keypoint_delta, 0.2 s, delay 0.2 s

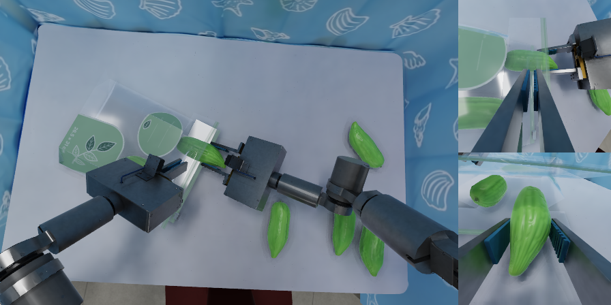R -20 597 62, -80 48 35, 40 0 92, 46. L -89 533 32, 49 78 40, 85 -32 -42, 5. Camera 637, 4 99 12, 100 -4 0

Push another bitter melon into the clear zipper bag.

R484504510519501544484501462 L500500500495502503504498498
